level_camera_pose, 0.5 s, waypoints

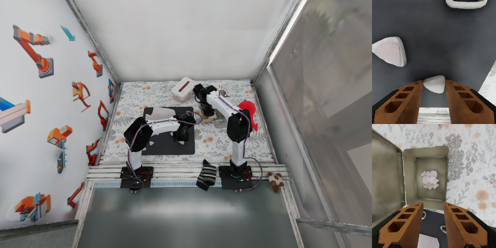R 144 821 547, 26 94 22, 14 18 -97, 34. L -47 935 384, -1 100 0, 100 1 2, 39. Camera 954, -1 88 48, 100 2 0
R536705387526594522514518403034 L488734346499600500600501502039

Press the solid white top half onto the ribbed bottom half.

R536705387526594521514518403034 L488733346499600500600501501031
